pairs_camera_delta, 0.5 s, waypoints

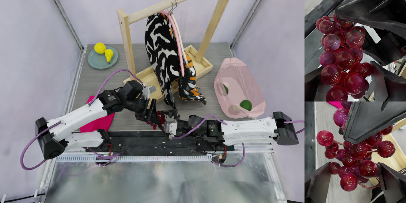R 43 90 786, -93 -17 34, 13 -98 -16, 72. L 9 89 743, 77 34 54, 58 -3 -81, 53. Camera 902, -1 -46 -89

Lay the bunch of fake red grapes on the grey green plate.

R: position x=-1 y=+0 z=+0 rotation rx=-0.2 ry=-0.1 rz=-0.1 grip=+14 | L: position x=+0 y=+0 z=-1 rotation rx=+0.1 ry=+0.6 rz=+0.3 grip=-40
